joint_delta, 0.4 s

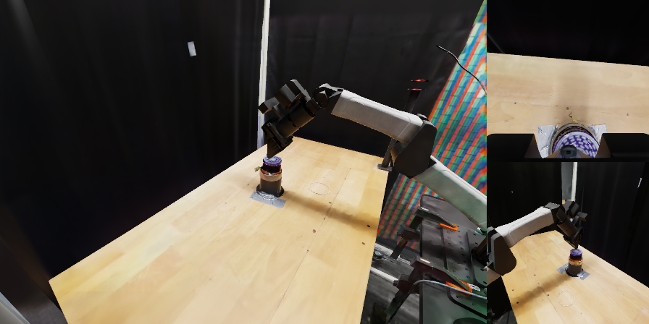R joints 12 151 166 -62 1 1, 592 121 158, 67 12 -73, 17 -98 0, 17. Camera 274 648 467, 56 -67 -49, -76 -65 1

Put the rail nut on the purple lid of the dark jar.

R501501496501501501514
